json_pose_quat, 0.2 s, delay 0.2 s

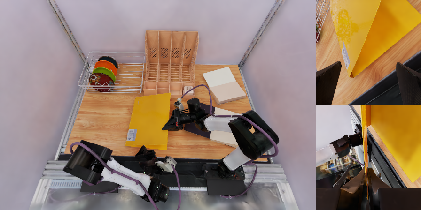R 199 -10 104, 0 94 -35, -3 -35 -94, 2. L 71 68 89, 90 -17 -39, -42 -55 -72, 82. Camera -108 14 855, 51 2 -86, 1 -100 -1
{"right": {"position": [0.199, -0.010, 0.104], "rotation": [0.570, -0.821, 0.010, 0.008], "gripper": 0.002}, "left": {"position": [0.071, 0.068, 0.089], "rotation": [0.193, -0.712, 0.434, -0.516], "gripper": 0.082}}

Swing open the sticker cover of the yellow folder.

{"right": {"position": [0.183, -0.017, 0.103], "rotation": [0.572, -0.819, -0.019, 0.028], "gripper": 0.000}, "left": {"rotation": [0.194, -0.712, 0.434, -0.516], "gripper": 0.083}}
